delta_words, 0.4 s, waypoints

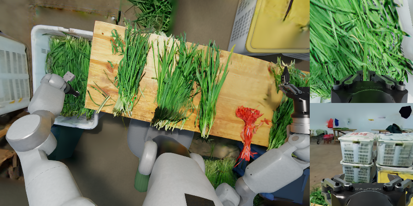R 527 517 44, 0 26 97, 100 -2 0, 101. L -556 951 -112, -14 94 -30, 85 -4 -53, 13. Camera 723, -1 98 -18, 100 1 0

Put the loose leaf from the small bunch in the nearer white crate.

L right 30 up 140 away 8 tipaway 7 ccw 9 tipright 8 open 3
